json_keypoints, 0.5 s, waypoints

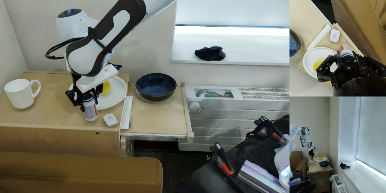R 567 411 274, 1 -1 -100, -19 98 -1, 51. Camera -71 564 829, 66 -41 -64, -53 -85 0
{"arm": {"points": [566.2, 412.3, 393.7, 574.2, 376.6, 274.0, 560.6, 446.0, 273.3]}}

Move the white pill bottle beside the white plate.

{"arm": {"points": [568.8, 414.6, 378.2, 572.0, 399.5, 258.2, 566.1, 429.3, 258.2]}}
